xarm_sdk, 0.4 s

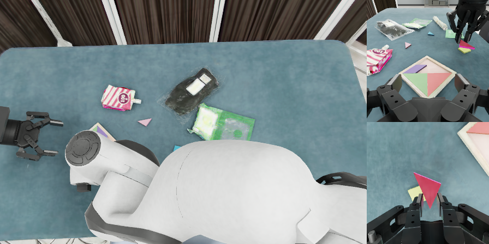R 349 179 60, -1 -1 -100, 98 22 -1, 23. L 449 396 88, 9 -89 -45, -99 -10 0, 85. Camera 241 -13 833, 37 4 -93, 10 -100 0
right.set_servo_cartesian([348.6, 179.4, 59.9, -179.3, 0.5, 102.8])
right.set_gripper_position(225)
left.set_servo_cartesian([448.6, 396.0, 88.1, 179.5, -63.2, -83.6])
left.set_gripper_position(849)

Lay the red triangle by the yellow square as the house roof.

right.set_servo_cartesian([348.9, 182.4, 36.0, -180.0, 0.2, 101.3])
right.set_gripper_position(4)
left.set_servo_cartesian([448.7, 395.9, 88.2, 179.5, -63.3, -83.6])
